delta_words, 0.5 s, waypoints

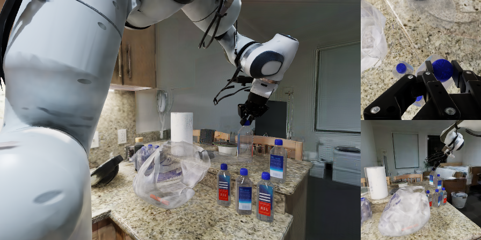R 283 62 752, -16 81 57, 96 -1 28, 31. Camera 435, 0 7 100, 100 1 0

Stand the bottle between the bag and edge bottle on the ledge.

R right 54 down 42 away 46 tipnear 1 cw 6 close 31
